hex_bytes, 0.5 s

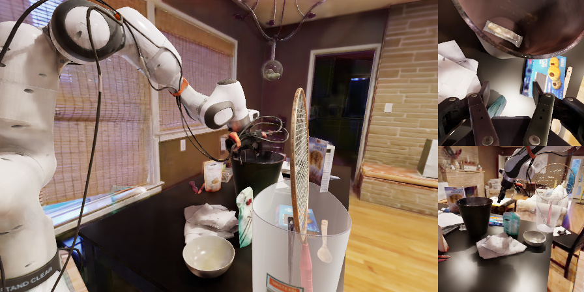R 126 236 858, 29 88 37, 96 -26 -11, 60. Camera 531, 0 20 98, 100 -2 0

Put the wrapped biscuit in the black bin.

5B27B4873820825A8B513
